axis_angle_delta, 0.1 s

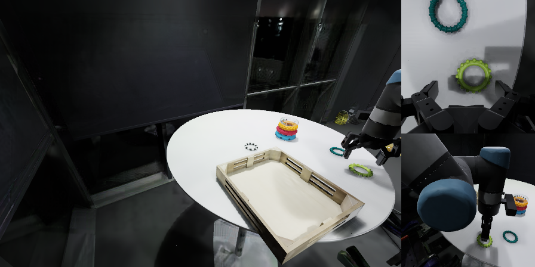R 401 -166 53, 0 -1 -100, -82 -58 0, 85. Camera 292 558 430, 76 -43 -49, -50 -87 -2

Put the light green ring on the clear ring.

position: -0.9 -0.8 -1.6; rotation: 0.69 0.73 0.01 0.3; gripper: 8.5
